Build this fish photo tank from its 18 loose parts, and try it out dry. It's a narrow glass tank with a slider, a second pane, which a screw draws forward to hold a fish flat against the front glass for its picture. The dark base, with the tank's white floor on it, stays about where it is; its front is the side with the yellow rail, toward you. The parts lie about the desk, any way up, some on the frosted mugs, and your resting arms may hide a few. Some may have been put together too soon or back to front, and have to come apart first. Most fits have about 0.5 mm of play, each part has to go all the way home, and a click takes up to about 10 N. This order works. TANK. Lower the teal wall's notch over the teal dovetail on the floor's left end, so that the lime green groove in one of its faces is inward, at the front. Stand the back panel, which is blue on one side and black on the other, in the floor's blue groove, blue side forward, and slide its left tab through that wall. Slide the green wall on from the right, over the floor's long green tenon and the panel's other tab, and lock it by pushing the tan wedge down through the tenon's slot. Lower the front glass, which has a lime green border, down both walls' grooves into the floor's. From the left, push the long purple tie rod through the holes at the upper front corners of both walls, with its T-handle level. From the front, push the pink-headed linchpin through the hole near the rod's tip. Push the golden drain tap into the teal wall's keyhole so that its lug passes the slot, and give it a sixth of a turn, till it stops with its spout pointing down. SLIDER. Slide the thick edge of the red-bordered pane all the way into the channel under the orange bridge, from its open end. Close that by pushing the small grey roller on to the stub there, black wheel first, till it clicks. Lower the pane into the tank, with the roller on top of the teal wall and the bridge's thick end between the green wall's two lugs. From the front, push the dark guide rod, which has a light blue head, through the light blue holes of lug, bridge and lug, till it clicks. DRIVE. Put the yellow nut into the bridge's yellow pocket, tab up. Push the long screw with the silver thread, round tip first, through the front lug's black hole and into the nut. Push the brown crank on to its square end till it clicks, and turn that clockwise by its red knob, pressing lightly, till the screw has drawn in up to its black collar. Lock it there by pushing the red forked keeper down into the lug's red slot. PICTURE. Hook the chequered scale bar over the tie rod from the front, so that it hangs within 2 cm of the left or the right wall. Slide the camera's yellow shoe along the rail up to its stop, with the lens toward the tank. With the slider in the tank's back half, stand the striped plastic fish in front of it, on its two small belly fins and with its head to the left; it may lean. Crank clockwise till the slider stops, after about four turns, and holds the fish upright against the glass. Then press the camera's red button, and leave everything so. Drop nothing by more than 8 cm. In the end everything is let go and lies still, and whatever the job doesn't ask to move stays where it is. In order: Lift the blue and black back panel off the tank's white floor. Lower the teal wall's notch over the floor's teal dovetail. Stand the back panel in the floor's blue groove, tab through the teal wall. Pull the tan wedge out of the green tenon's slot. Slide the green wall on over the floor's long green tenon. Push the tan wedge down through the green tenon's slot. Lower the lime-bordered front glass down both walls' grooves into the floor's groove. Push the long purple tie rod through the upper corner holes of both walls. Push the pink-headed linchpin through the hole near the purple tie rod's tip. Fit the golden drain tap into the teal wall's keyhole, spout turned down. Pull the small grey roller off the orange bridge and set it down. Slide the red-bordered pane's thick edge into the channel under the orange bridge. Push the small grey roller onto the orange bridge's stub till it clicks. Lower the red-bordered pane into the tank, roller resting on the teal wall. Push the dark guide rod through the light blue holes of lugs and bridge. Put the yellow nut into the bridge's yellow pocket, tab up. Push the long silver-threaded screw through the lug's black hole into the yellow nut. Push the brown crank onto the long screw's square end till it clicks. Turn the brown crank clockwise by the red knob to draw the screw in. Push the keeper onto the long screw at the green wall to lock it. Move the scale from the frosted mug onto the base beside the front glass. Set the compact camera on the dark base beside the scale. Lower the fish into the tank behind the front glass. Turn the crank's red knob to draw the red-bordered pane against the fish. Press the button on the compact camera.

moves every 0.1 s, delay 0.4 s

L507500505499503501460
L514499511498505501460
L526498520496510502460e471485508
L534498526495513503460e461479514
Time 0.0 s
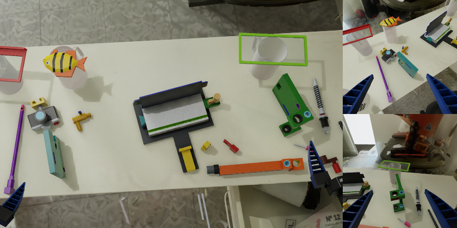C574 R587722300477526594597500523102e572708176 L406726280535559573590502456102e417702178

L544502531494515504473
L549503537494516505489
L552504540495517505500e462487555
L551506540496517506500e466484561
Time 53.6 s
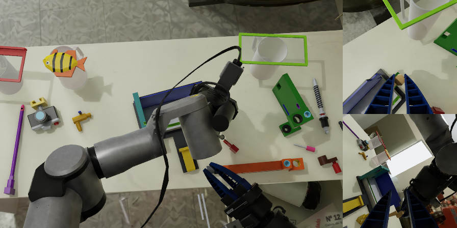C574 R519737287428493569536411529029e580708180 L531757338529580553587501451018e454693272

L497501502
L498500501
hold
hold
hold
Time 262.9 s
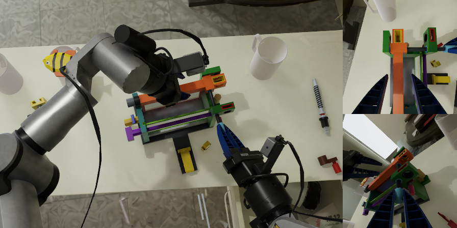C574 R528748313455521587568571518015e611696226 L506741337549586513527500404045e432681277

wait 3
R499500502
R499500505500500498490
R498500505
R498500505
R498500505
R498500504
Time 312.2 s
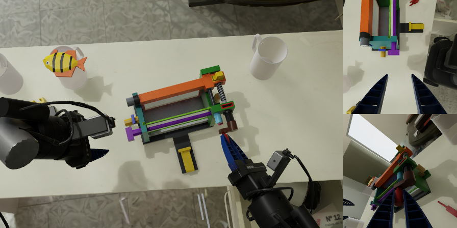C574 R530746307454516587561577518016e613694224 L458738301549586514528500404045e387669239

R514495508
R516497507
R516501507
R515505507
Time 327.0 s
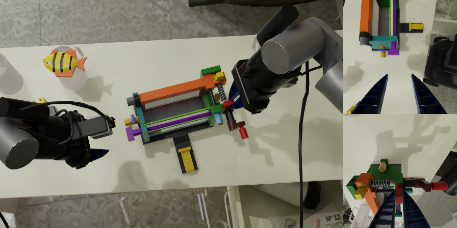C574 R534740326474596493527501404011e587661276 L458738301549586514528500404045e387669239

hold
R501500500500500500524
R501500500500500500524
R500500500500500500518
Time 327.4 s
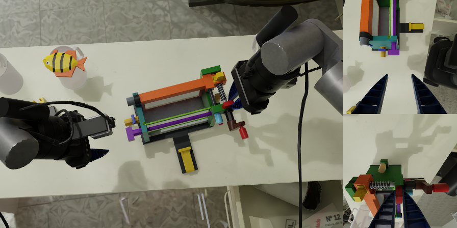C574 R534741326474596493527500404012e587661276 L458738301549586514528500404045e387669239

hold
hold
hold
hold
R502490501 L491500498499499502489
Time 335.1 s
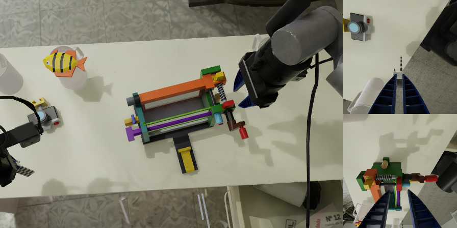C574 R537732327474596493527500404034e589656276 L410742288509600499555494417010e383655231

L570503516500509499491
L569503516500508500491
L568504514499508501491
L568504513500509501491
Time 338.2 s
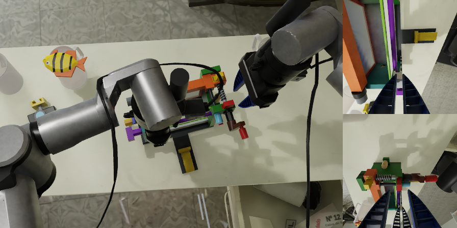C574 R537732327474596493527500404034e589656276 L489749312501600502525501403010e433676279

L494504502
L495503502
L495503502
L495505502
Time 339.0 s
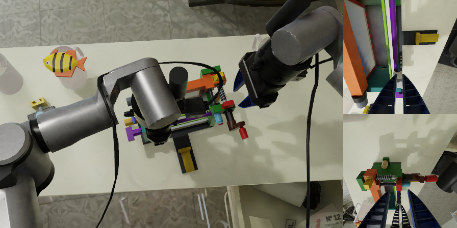C574 R537732327474596493527500404034e589656276 L490750313502600502525501403010e433675279

L499504500503500501491
L498504499503499501491
L497503499
L497502499
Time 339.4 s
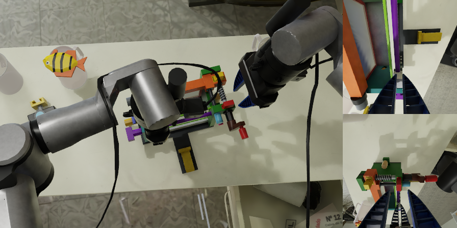C574 R537732327474596493527500404034e589656276 L489752313501600503525502403010e433675279

L497502499
L497501499
L496501499
L497501500
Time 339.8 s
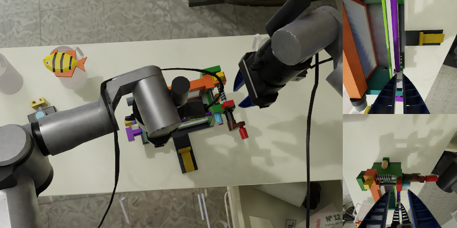C574 R537732327474596493527500404034e589656276 L490753313501600506525506403010e433676279

L498501500
hold
hold
hold
L497500500
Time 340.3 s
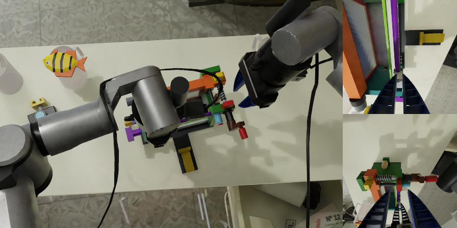C574 R537732327474596493527500404034e589656276 L489753313501600506525506403010e433676279

L496500499
L497500499
L498499500
L497499500
L497500500
hold
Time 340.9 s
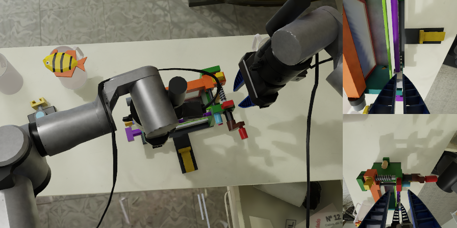C574 R537732327474596493527500404034e589656276 L488753313501600506526505403010e432676278

hold
hold
hold
L500499500501500500514
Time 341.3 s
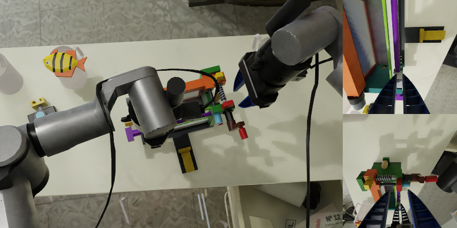C574 R537732327474596493527500404034e589656276 L487753312501600506526505403010e431676278

L500499500501500500507
hold
L500499502
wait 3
L501490500
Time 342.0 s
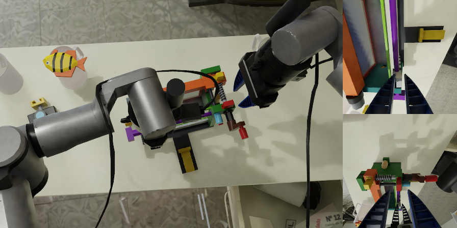C574 R537732327474596493527500404034e589656276 L487753312501600506525505403017e431676278

L501480499
L502475499
L501475499
L493487501499500499539
L485499504499499500539
L470508505499498500525
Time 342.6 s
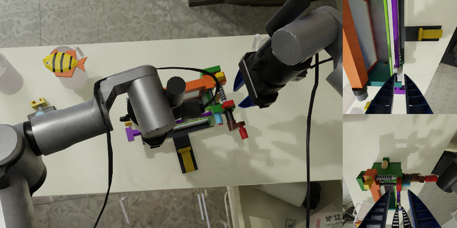C574 R537732327474596493527500404034e589656276 L487748312500600506526506404017e430674279

L462511505499499500506
L449514506499497501500
L445515507499497500500
L439516508499496500500
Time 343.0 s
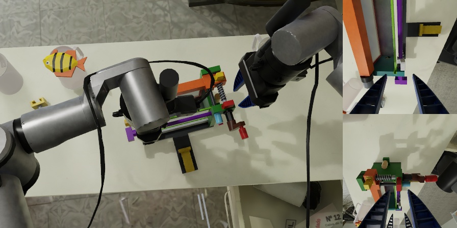C574 R537732327474596493527500404034e589656276 L482744313501600506526505404052e426671278

L439516507499496500500
L439516507499496501500
L440516507500496500500
L442516506500497500500
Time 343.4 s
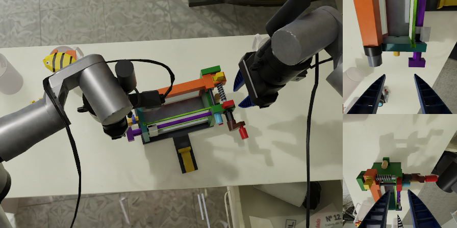C574 R537732327474596493527500404034e589656276 L462750317500600505528505404055e414671272

L442516504500496500500
L451513504501496500500
L456511503501497500500e494508490
L467509502e497508493
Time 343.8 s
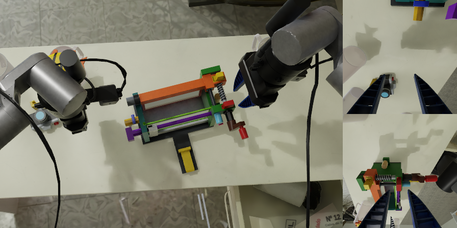C574 R537732327474596493527500404034e589656276 L437756322499600505532505405055e405671265

L474509501500497500500
L485506502
L491504501
L499503501
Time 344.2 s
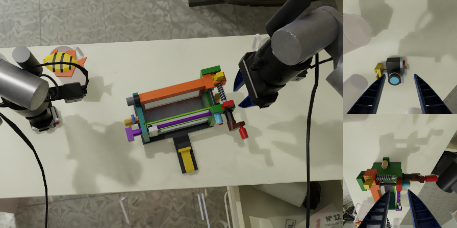C574 R537732327474596493527500404034e589656276 L416761324499600506535506407055e401672261

L503502500
L506502500
L506502500
L505502500
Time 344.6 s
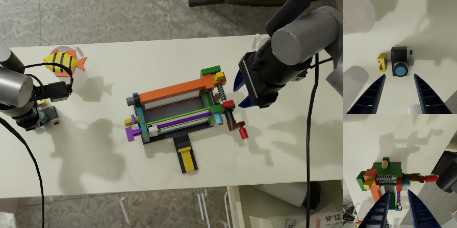C574 R537732327474596493527500404034e589656276 L409763325498600506538507408055e401673260

L505502500
L505502500
L503501500
L502500500
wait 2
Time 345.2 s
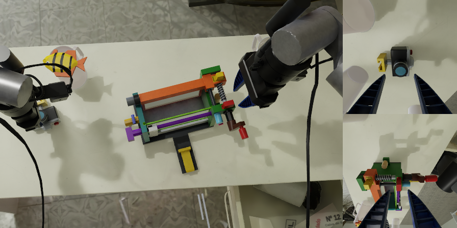C574 R537732327474596493527500404034e589656276 L409763325498600506538506408055e401673260

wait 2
L501507501
L502514501501501500500
L500519501
L497521499
L498517499
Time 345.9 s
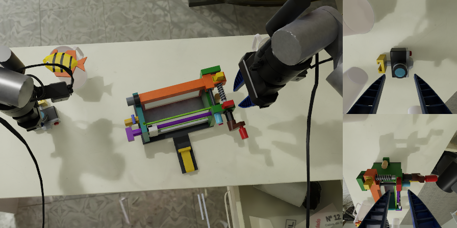C574 R537732327474596493527500404034e589656276 L410764325499600506538506408055e401673260

L498512499
L498507500
L497504500
L497502499500500501462
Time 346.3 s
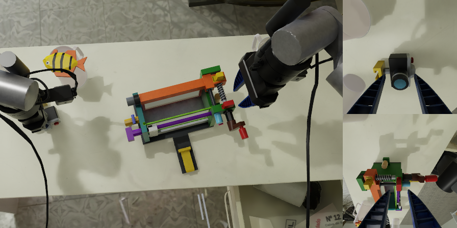C574 R537732327474596493527500404034e589656276 L411770326499600507537507407055e403676261

L498501499500500501462
L498500499500500500476
L497500499500499500486
L497500499500499501486
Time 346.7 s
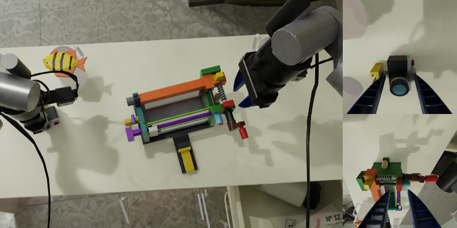C574 R537732327474596493527500404034e589656276 L410773326499600507537507407048e405678261

L497500499500499501486
L498493499
L498485499
L496480501
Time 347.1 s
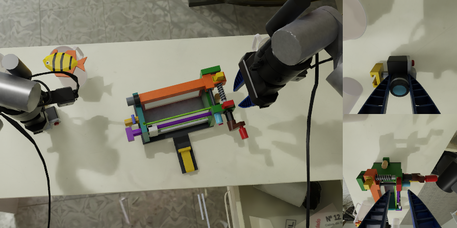C574 R537732327474596493527500404034e589656276 L411773326499600507537507407032e404678261

L496478503
L497485503
L497493503
L497497502
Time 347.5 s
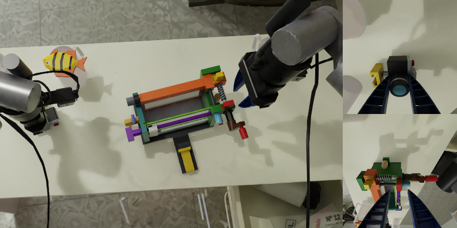C574 R537732327474596493527500404034e589656276 L411771325498600506537506407032e403677261

L497497502
L497497502
L498497502
L498497501
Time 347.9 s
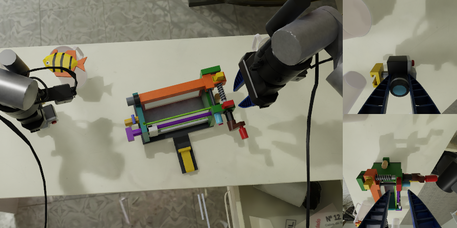C574 R537732327474596493527500404034e589656276 L411767325498600507537507407032e402675260

L498498500
hold
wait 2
R499500498501496500540
R498501496503491500540
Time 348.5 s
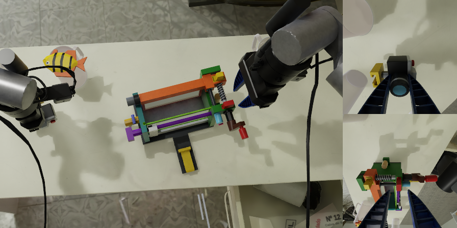C574 R537732327474596493527500404034e589656276 L410766326498600507537507407032e402674260

R495501493506484500540
R493501490507479500533
R491501486509474500521
R491501485511471500508
R490501484511470500500
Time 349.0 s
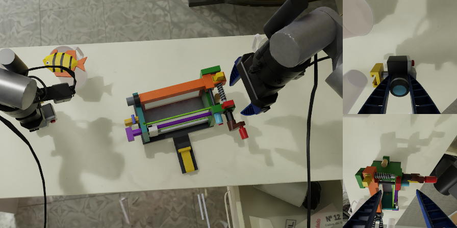C574 R536732326475597494536504407074e590656276 L410766326498600507537507407032e402674260

R490501484511469500500e508508495
R490501483511469500500e507509495 L507497497498498497490
R488501483511469500500 L515493493496497495490
R489501484512469500500 L526488488494494493490
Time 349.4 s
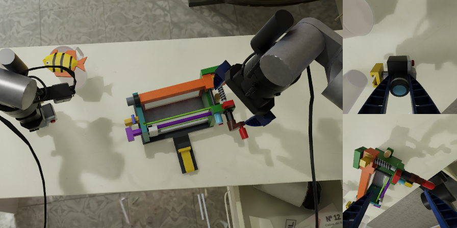C574 R532731321477597499569516430101e593656274 L410766326498600507537507407032e402674260

R490501483511470500500 L535484483492492491490
R491502482511470499500 L544480479489490488490
R490502483512469499500 L550477476487488486490
R489502483512469500500e506508495 L554476476486489485490
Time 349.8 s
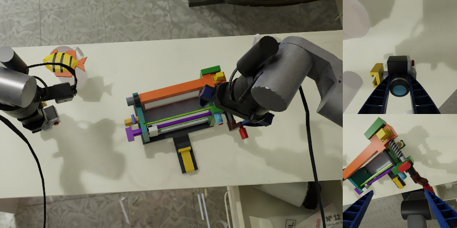C574 R527731315477597506593524472101e595658273 L414764323503600502541501409032e402674261

R490502482511470500500e506509495 L556477475486489485490
R489502481511470500500 L559478475486489484490
R489501483512470500500 L559477474486489484490
R490502482512471499500 L558477475486489485490
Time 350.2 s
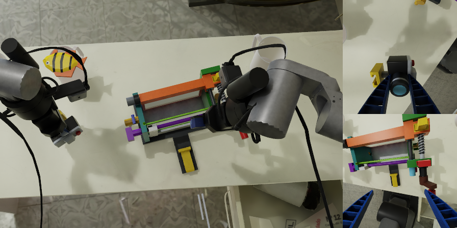C574 R523732309475596513595522521101e598658271 L432756312521597486555477420032e402673261

R490502482512471499500 L559477477487489485490
R491502484510474500500 L563483486487489485490
R493502486509479500500 L565488494488489484490e518529502
R494503489507483499500e502506497 L565494504490490484490e526534506
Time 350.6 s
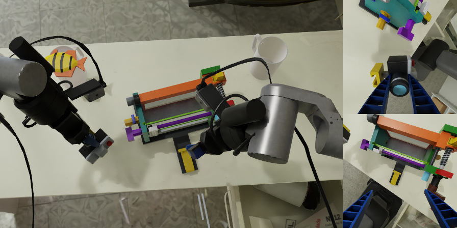C574 R518732303469593517576513564101e600660269 L454745301544586473561449439032e403674261

R495503489505486499500e501507498 L562500512491491484490
R495501493504491500500 L556499512492492485490
R496500495502494500500 L550496508493493487490
R498500497501497500500 L539492501495495489490
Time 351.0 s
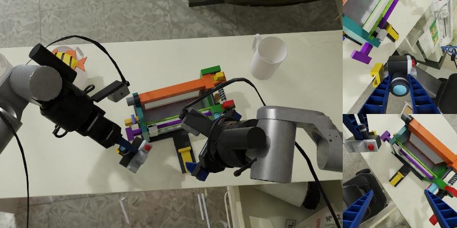C574 R514732297464591520548500588101e602660268 L478739296565569468557428461032e407682261

R499501498 L532491495496497490490
L523492495497498493490
L517493495498499495490
L510495496499500497490e506508497
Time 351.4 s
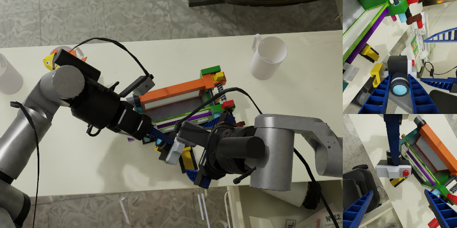C574 R513732295462590520537495593101e602661267 L498738300580552470546415475032e416690263

L507498497e506507498
L506498498
L505499498
L504499498
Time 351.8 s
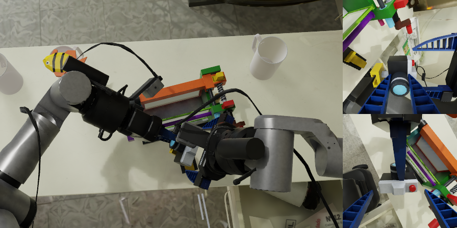C574 R513732295462590520537495593101e602661267 L505735299585545471541411480032e418694262

L504499498
L503499499
L502499499
hold
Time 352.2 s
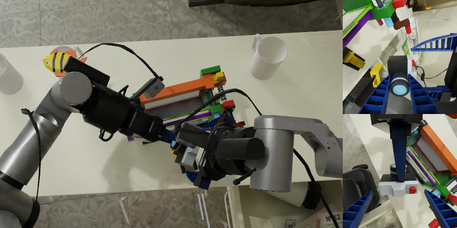C574 R512733295462590520537495593101e602662267 L506735298585544471540411480032e419695262

hold
hold
R497507501500499501500
R494513502499498501500
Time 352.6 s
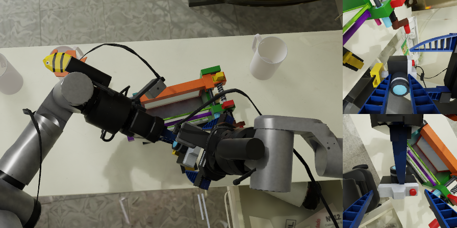C574 R512733295462590520537495593101e602662268 L506735298585544471540410480032e419695262

R494518502
R493519504
R495515502
R496510501
R498506501
R499503501
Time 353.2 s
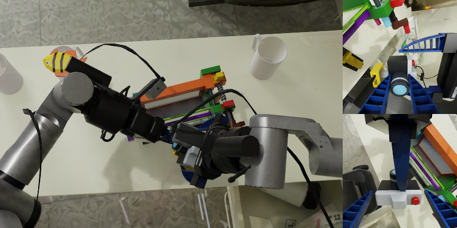C574 R510738296461590518535496594101e600665268 L507735298585544471539410480032e420695262

R500501501500500500461
R500500501500500500461
R501500501500500500475
R500500501500500500485
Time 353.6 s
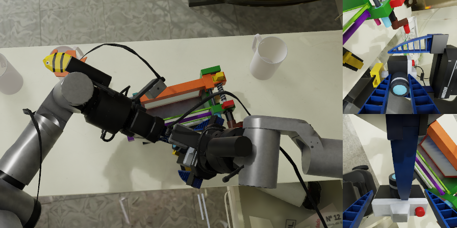C574 R508742296461590518535497594101e598667269 L507735298585544471539410480032e420695262

R500500500500500500485
R500500500500500500485
L500500500500500500525
L500500500500500500525
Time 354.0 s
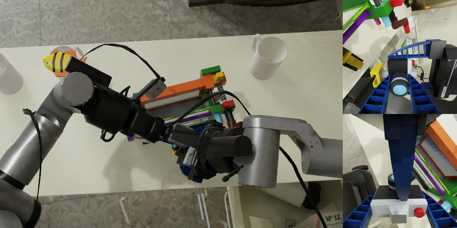C574 R508742296461590518535497594078e598668269 L507735298585544470539410480032e420695262

L500501500500500500518
hold
hold
hold
hold
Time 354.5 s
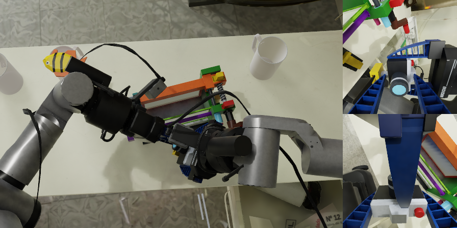C574 R508742296461590518535497594078e598668269 L507735298585543470539410480054e420695262

L492497503
L485493505
L481491507
L478492508
L478492507
L479491508
